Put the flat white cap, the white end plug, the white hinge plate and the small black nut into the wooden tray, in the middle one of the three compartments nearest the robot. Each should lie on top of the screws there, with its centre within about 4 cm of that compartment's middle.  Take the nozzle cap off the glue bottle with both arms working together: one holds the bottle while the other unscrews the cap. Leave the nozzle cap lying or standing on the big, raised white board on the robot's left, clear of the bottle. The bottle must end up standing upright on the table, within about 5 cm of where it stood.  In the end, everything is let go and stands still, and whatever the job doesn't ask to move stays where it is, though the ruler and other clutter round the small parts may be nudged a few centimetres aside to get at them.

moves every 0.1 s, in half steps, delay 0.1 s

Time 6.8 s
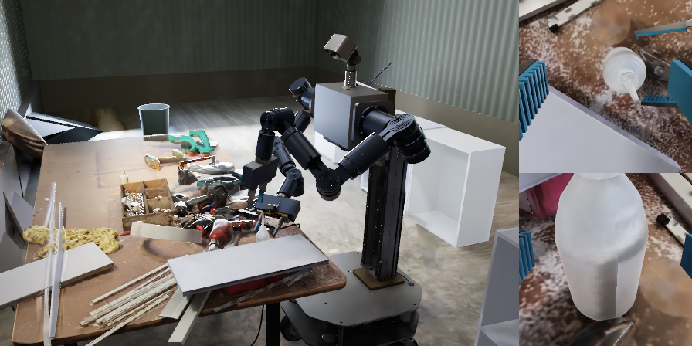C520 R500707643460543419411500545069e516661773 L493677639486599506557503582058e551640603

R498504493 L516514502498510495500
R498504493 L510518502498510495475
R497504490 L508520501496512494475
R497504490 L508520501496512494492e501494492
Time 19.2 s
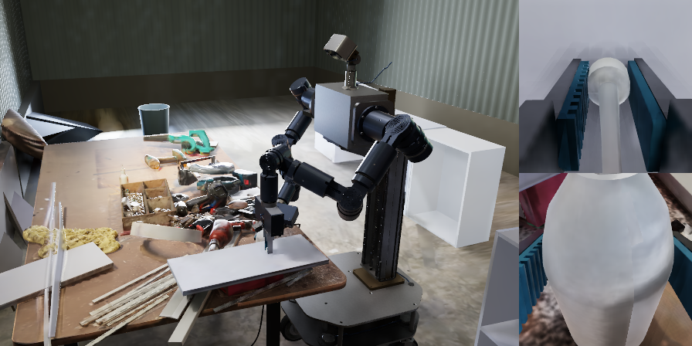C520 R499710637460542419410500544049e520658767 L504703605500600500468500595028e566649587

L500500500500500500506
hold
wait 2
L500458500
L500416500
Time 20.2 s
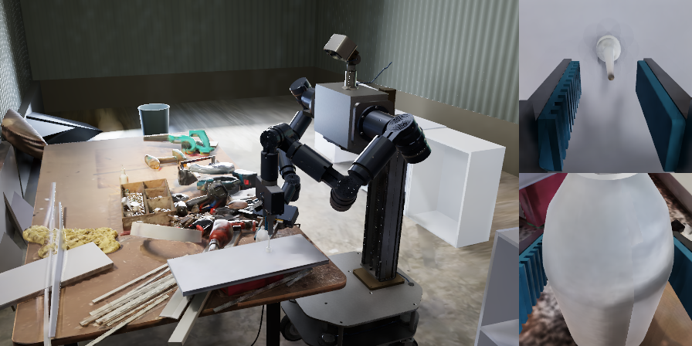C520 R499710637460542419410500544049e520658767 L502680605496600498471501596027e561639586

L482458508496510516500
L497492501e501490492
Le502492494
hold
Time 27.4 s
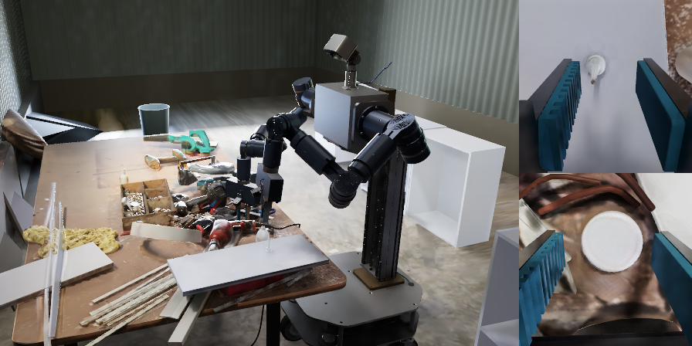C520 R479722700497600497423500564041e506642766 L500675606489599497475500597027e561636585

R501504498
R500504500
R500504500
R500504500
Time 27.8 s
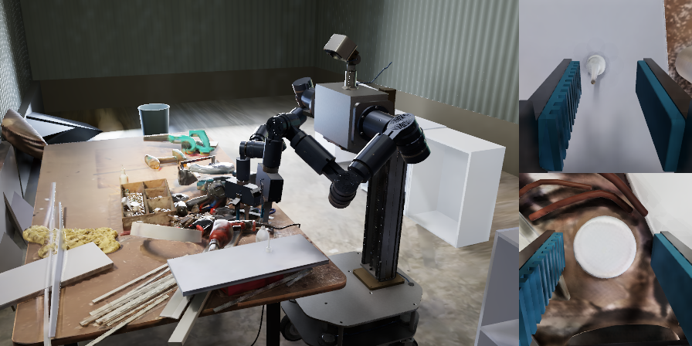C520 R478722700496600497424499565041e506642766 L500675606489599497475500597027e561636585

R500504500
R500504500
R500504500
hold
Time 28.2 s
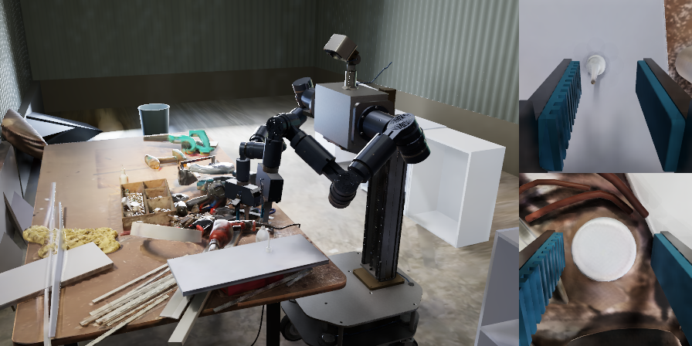C520 R478723700496600497424499565041e506642766 L500675606489599497475500597027e561636585

R500504500
R500504500
R500500500
R500500500
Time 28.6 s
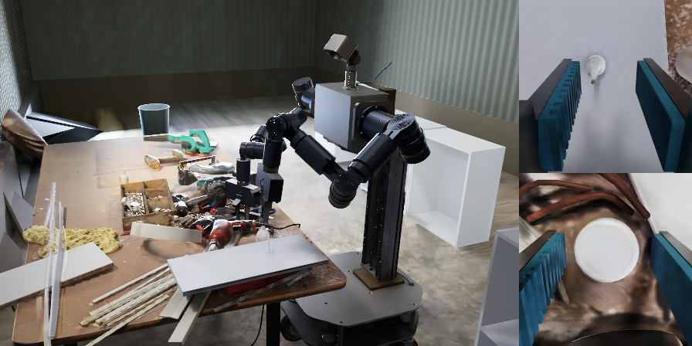C520 R479723700496600497423499564040e507642766 L500675606489599497475500597027e561636585

R500496500
hold
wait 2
R500500500500500500479
R500500500500500500479
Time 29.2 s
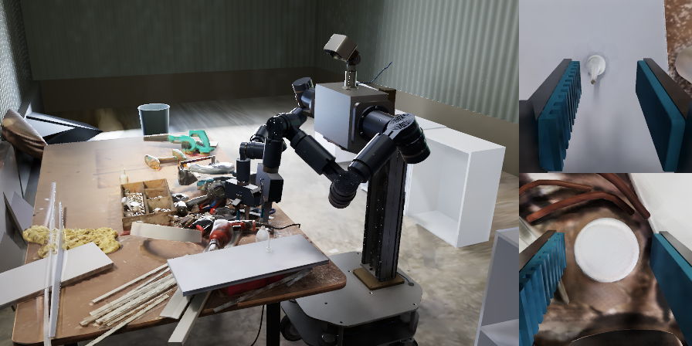C520 R479723700497600497423500564027e507642766 L500675606489599497475500597027e561636585

R500500500500500500493
R500500500500500500493
R500500500500500500493
R502482501
R501464503
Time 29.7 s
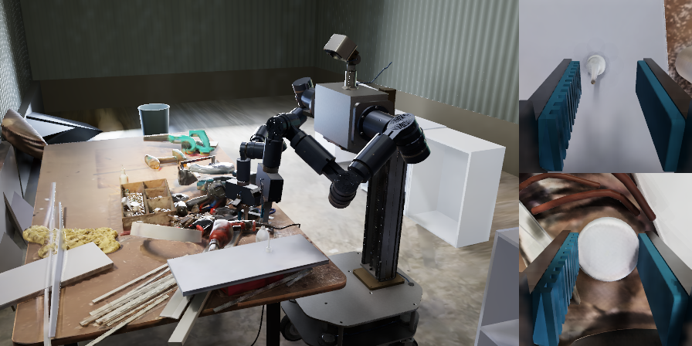C520 R479722700497600497423500564027e505641767 L500675606489599497475500597027e561636585

R499438502
R501418503
R497408503497498501490
R493406502497498503490
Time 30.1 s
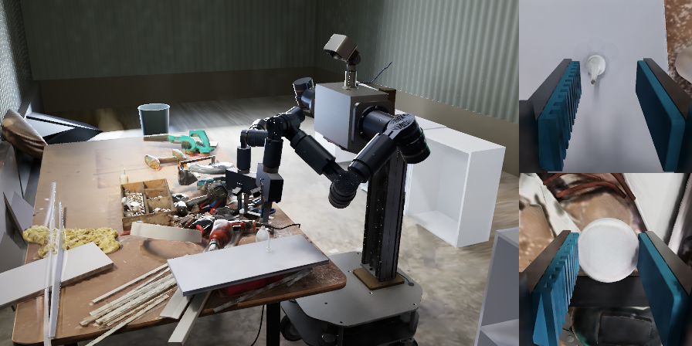C520 R479705701497600496423500564027e501638770 L500675606489599497475500597027e561636585

R479414499486500510490
R472424496473500516490
R462428499470500517490
R458428499472500518490
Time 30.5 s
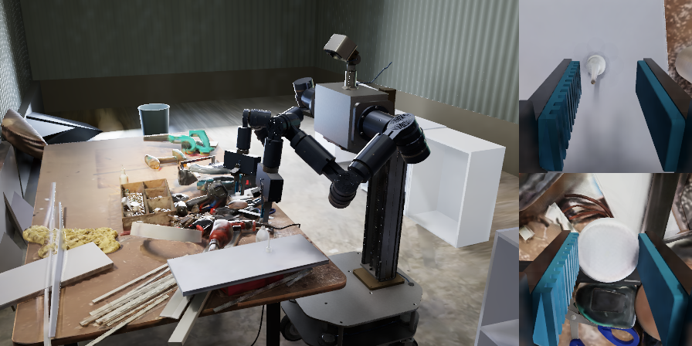C520 R473687700487597480423502564027e496640776 L500675606489599497475500597027e561636585

R458428499472502518490
R458428499472500518490e494530528
R477460500486500510490e505524508
R496492501
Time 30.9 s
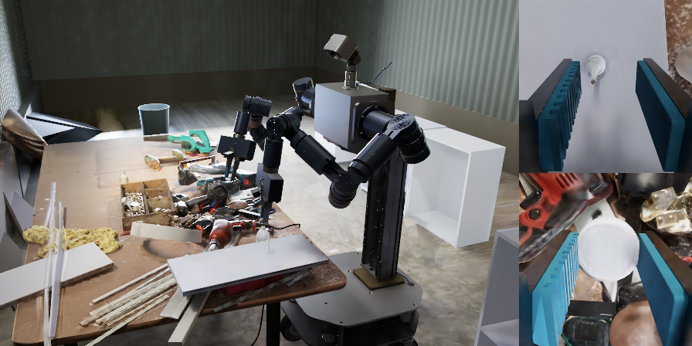C520 R465674700476590464423505564027e492644783 L500675606489599497475500597027e561636585

hold
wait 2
R483504500497504501490e498504506
R433514503492514504490e495510515
R370526512488526510490e490514526
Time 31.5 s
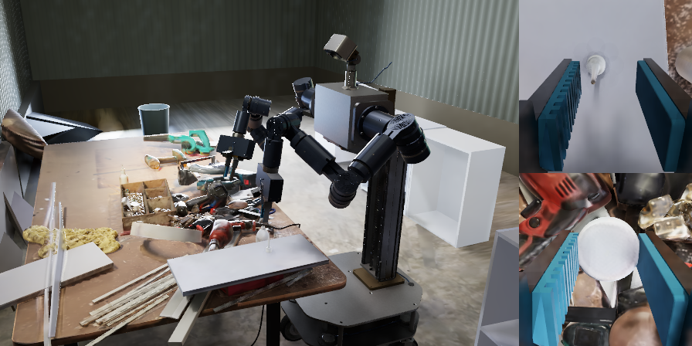C520 R459675700473589463426506567027e491645785 L500675606489599497475500597027e561636585

R319538536488536517490e486518538
R290546568490538522490e486518544
R281550599494538528490e487520548
R296548622500534530490e489518547
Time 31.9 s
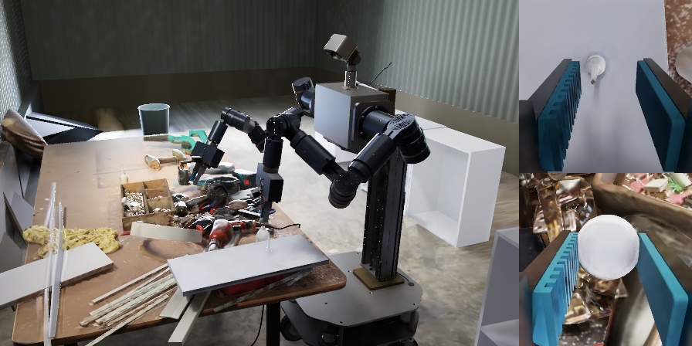C520 R416685713449579467446501584027e489649793 L500675606489599497475500597027e561636585

R328542627505526527490e491516542
R375532610507518522490e494512534
R430518568506510513490e497508520
R475508527e499502508
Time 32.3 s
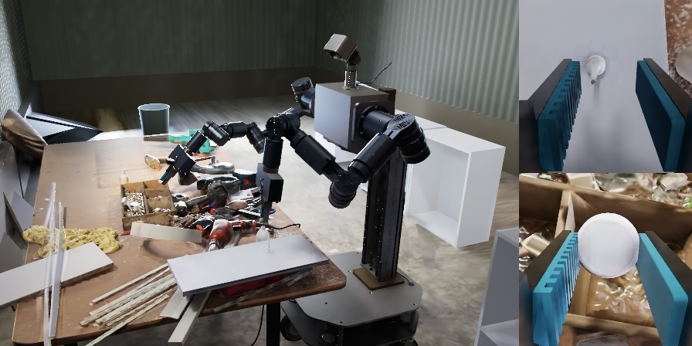C520 R388692736433571479461490591027e488652800 L500675606489599497475500597027e561636585

R497502503
hold
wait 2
R498512499501498498490
R496524499502498494490
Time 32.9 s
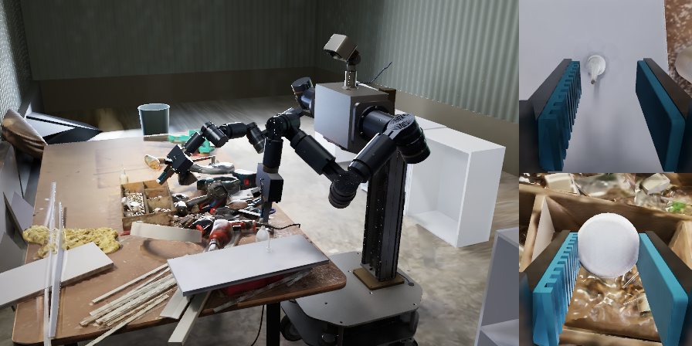C520 R387693736433571479460489591027e487652800 L500675606489599497475500597027e561636585

R496526499500500494490
R499522497499500496490
R498524499501500496490
R496526499502500494490
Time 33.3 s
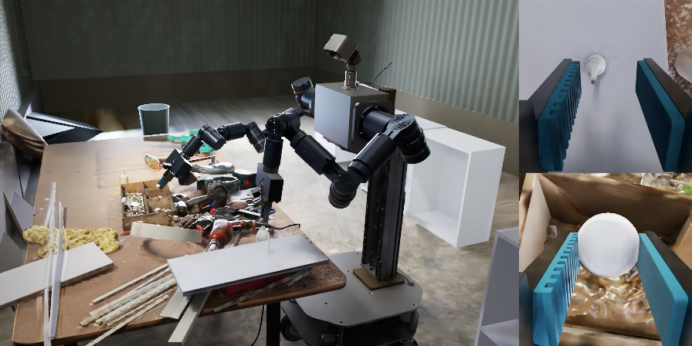C520 R387699737436574480460490591027e488650798 L500675606489599497475500597027e561636585

R497526497502500494490
R497522497501500496490
R498524499502500494490
R499526497502500494490
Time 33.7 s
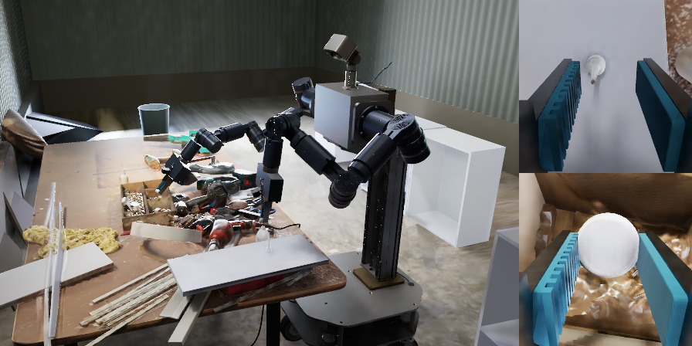C520 R386705736439577481459491591027e488648794 L500675606489599497475500597027e561636585

R497524497500500494490
R497520497
R498514499
R501510498
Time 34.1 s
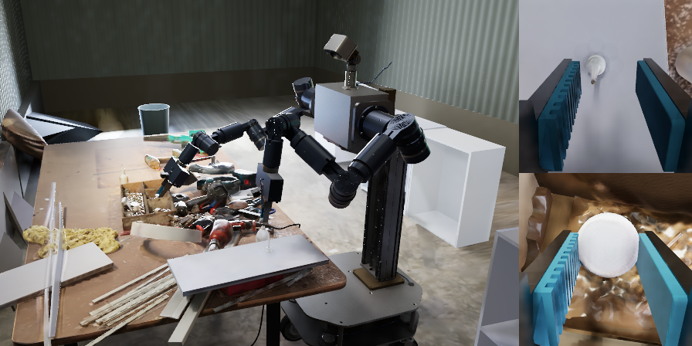C520 R386709736442579481459491591027e488645790 L500675606489599497475500597027e561636585

R500506500500500500514
R500500500500500500511
hold
hold
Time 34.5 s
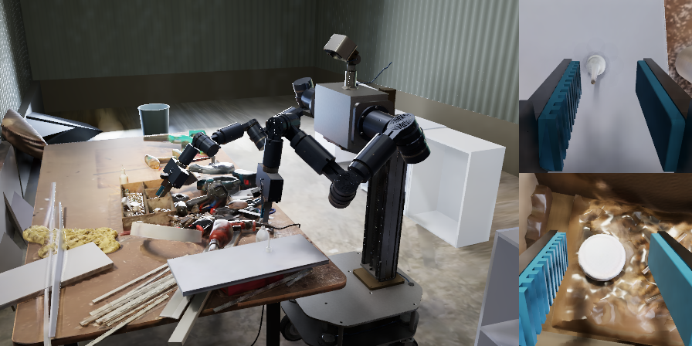C520 R385710736441579481459491591038e488645790 L500675606489599497475500597027e561636585

hold
hold
R507454498
R511410498
R528404493496504501493
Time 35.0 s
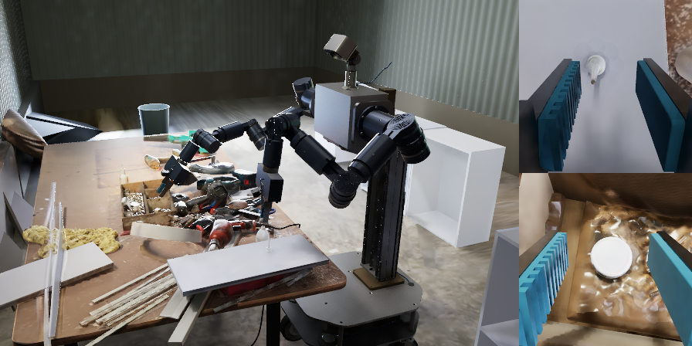C520 R388701735442579481458492591038e487645792 L500675606489599497475500597027e561636585

R548410486492510499493
R557420484490512498500e494506523
R561424478487512500500e498506512
R564426476487512500500
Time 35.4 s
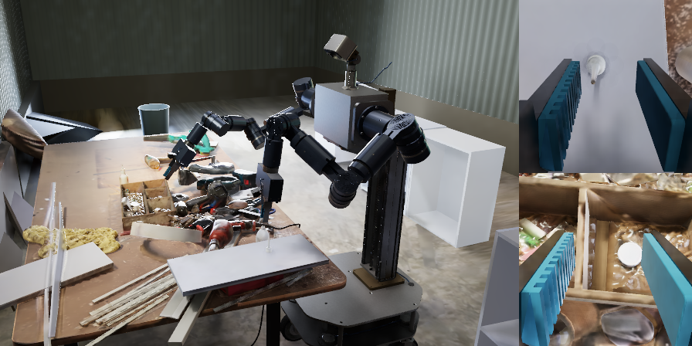C520 R399681730440578479467500594032e486646796 L500675606489599497475500597027e561636585

R566422475487510500500
R538456484494504500500
R508490495
hold
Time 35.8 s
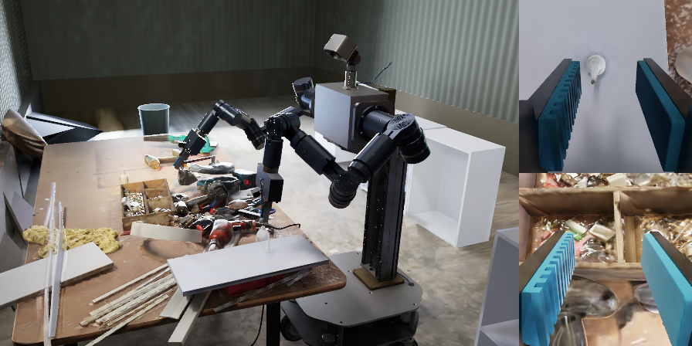C520 R408672727440577477471505596032e486646795 L500675606489599497475500597027e561636585

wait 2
R517504487e503500492
R563512449499500491500e512498472
R622524410500498483500e522490444
R675530389504496478500e536488426
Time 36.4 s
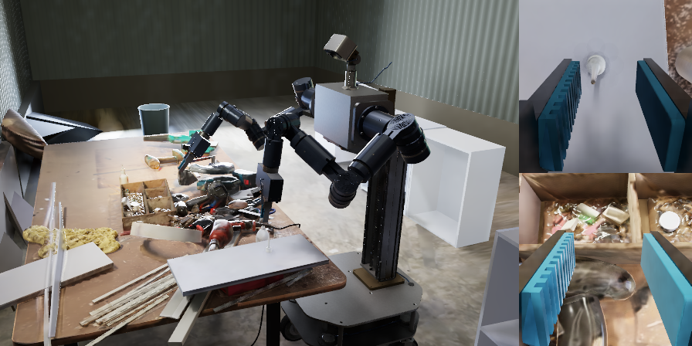C520 R421675717445580478472507596031e489645789 L500675606489599497475500597027e561636585

R705530392508496477500e546484415
R716524409511496483500e554482415
R706518437513498488500e558482423
R678510461514500492500e556482433
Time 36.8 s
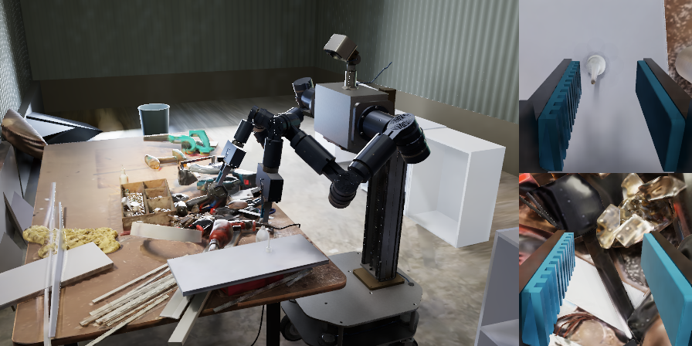C520 R466680698457589484473505596031e499642774 L500675606489599497475500597027e561636585

R635504481511500498500e548484449
R582502492508498501500e530492470
R529500496e512496490
R504500499
